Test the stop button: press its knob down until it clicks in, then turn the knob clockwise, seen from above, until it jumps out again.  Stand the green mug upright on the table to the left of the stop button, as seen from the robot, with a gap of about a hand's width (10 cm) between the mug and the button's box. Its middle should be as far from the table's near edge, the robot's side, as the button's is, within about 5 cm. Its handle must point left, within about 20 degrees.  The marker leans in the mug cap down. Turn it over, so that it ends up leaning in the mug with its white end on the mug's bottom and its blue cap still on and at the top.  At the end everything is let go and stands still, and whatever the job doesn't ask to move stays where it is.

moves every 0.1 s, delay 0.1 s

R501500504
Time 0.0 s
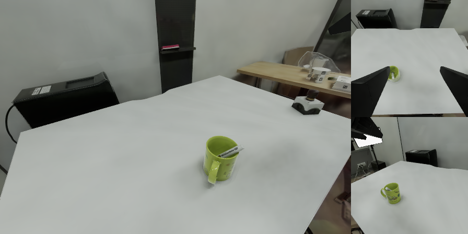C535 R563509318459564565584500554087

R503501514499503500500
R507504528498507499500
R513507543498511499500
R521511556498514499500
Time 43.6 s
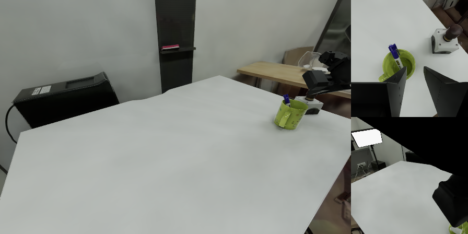C535 R622563370498585552600500504029

hold
hold
hold
hold
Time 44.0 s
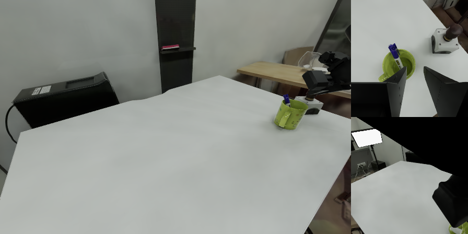C535 R622563370498585552600500504029

done
